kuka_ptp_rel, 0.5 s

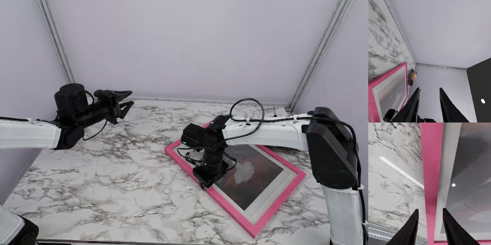R joints 55 121 92 -62 -1 13, 224 -78 38, -1 -2 -100, 67 -75 1, 44. L joints -18 86 42 39 20 -95, 405 200 247, 77 -63 -6, 11 4 99, 37. Camera -167 24 640, 76 -2 -65, 1 -100 4

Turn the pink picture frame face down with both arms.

R: PTP_REL {A1 -0.02, A2 0.22, A3 -0.41, A4 0.62, A5 0.00, A6 -0.01}
L: GRIP(38.2)
